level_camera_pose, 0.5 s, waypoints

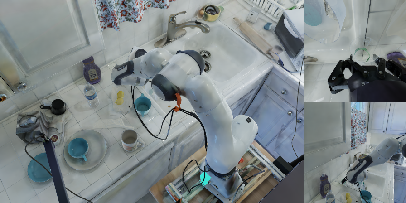R -148 1208 985, -29 84 45, -84 -1 -54, 79. Camera 1461, 0 85 53, 100 0 0
R463802496471584545416499446079

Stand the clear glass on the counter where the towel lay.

R463807496471585545416501445079
